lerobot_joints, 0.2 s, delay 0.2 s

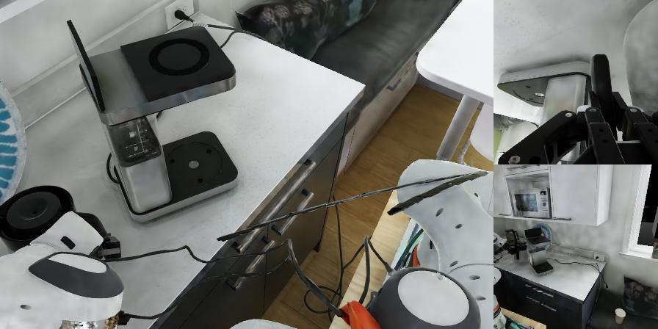R joints -80 -76 93 -90 32 102 74, 551 322 324, 28 -64 -72, 86 50 -11, 18. Camera 96 567 1057, 33 -56 -76, -86 -51 0
{"j1.pos": -80.1, "j2.pos": -76.3, "j3.pos": 93.1, "j4.pos": -90.1, "j5.pos": 31.9, "j6.pos": 101.7, "j7.pos": 73.7, "grip.pos": 20}

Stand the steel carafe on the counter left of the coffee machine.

{"j1.pos": -89.6, "j2.pos": -81.9, "j3.pos": 93.2, "j4.pos": -73.5, "j5.pos": 29.4, "j6.pos": 85.7, "j7.pos": 90.4, "grip.pos": 0}
